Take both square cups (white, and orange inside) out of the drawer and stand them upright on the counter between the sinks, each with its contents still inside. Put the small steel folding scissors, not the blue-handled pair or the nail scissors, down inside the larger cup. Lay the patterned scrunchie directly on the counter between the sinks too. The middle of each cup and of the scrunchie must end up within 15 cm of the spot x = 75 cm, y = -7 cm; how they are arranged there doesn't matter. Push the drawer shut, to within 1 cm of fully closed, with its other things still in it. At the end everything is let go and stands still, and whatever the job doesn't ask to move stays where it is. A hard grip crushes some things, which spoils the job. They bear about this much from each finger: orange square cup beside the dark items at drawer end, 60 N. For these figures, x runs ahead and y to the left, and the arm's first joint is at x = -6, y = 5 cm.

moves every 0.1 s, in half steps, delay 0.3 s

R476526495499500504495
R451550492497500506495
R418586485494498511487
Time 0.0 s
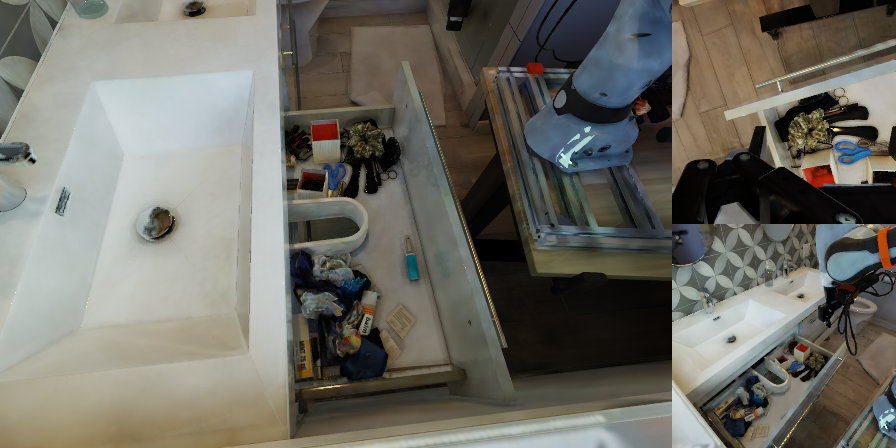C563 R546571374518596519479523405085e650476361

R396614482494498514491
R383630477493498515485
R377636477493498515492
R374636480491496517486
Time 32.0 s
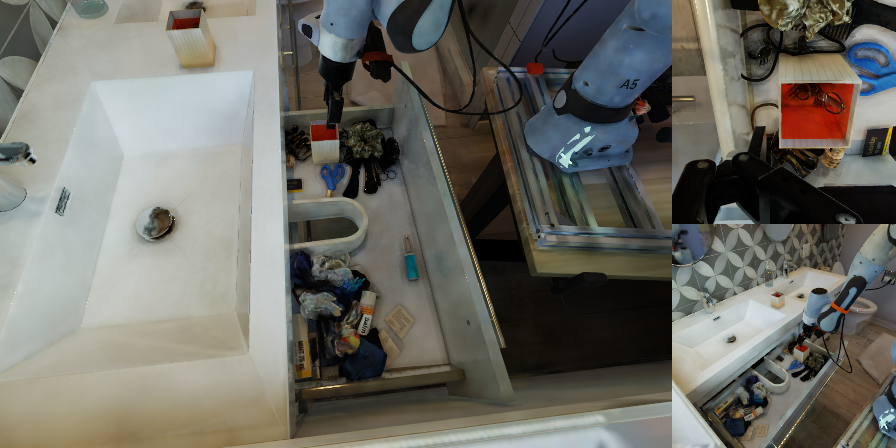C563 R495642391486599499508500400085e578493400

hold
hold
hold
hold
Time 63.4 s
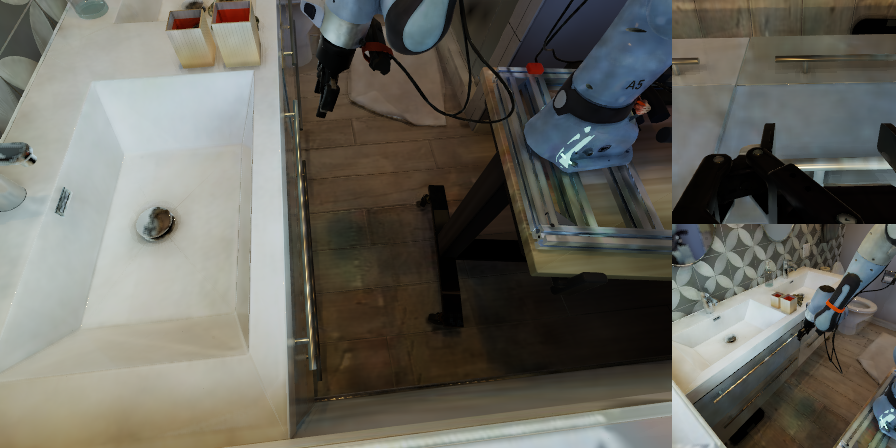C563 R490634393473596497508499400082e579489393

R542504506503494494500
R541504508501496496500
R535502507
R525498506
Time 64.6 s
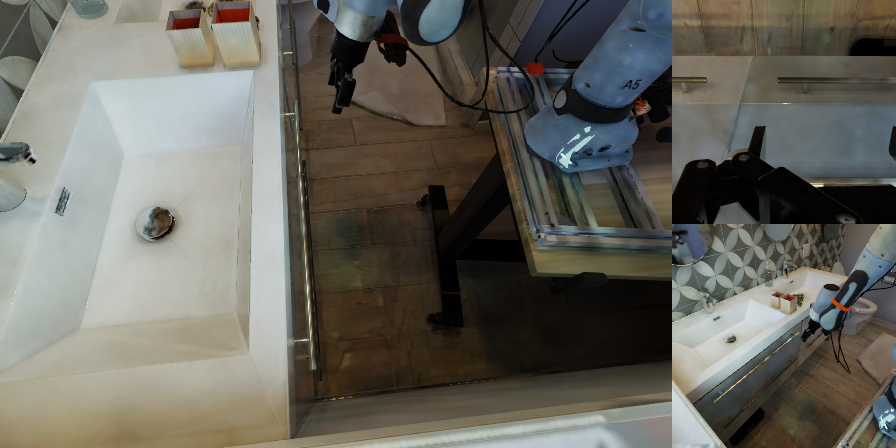C563 R497633394476597498510500401085e584485392

R496502499
R496502499
R496502499
R496502499
R496502499
R496502499
R496502499
R496502499
R496502499
R496504499
R497504500
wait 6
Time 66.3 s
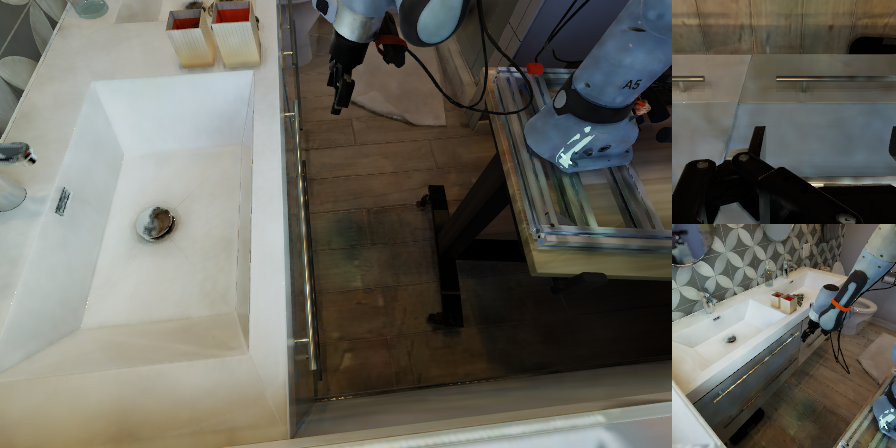C563 R497633394476597497510500401085e584486392

hold
hold
hold
hold
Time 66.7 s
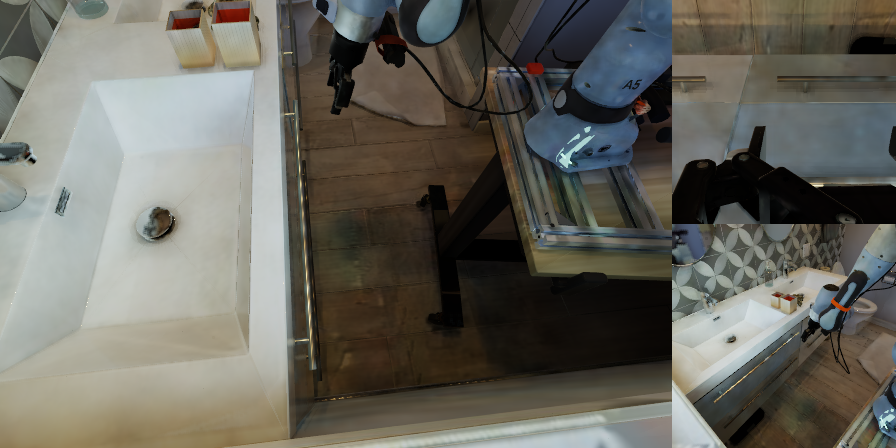C563 R497634394476597498510500401085e583486392

done
